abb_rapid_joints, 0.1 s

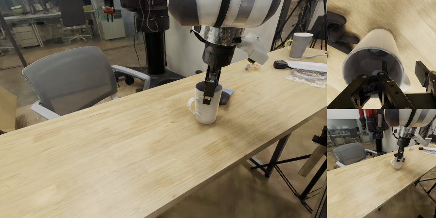R joints -22 37 3 -135 29 178 -79, 466 -192 114, 13 0 -99, -51 86 -6, 42. Camera 203 207 391, 63 -53 -56, -67 -74 -6
MoveAbsJ [-22.4,36.7,3.0,-134.9,28.6,178.4,-79.4], vmax, fine, tool0;
g_MoveTo 42.3;

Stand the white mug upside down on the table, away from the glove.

MoveAbsJ [-22.4,36.6,3.0,-134.7,28.5,178.2,-79.4], vmax, fine, tool0;
g_MoveTo 43.1;
